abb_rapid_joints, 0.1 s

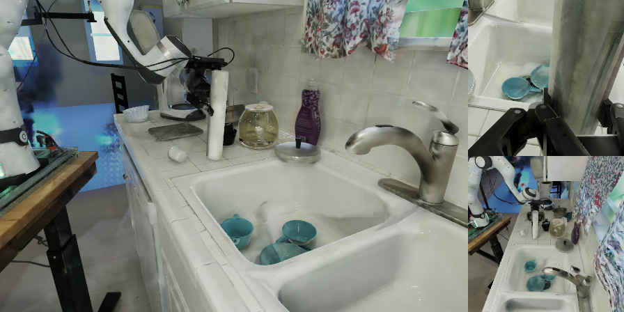R joints 45 28 -25 -115 -70 122 -51, 643 50 158, 46 -78 -43, -84 -54 9, 44. Camera 675 -878 367, 2 93 -36, 100 -2 0
MoveAbsJ [45.1,27.6,-24.5,-114.6,-70.0,121.6,-50.6], vmax, fine, tool0;
g_MoveTo 44.2;

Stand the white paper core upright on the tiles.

MoveAbsJ [45.1,28.4,-24.5,-113.8,-70.8,122.2,-49.0], vmax, fine, tool0;
g_MoveTo 4.3;
